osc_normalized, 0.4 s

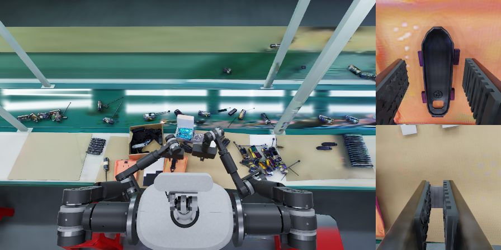R 437 -87 80, 0 7 -100, -13 -99 -7, 10. L 440 101 54, -1 0 -100, -13 -99 0, 42. Camera -135 -21 1343, 55 2 -83, 1 -100 -1

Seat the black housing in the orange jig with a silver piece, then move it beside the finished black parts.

[-0.009, 0.172, 0.017, 0.000, -0.004, -0.003, 0.94, 0.006, 0.184, 0.269, 0.001, 0.002, -0.001, -0.75]
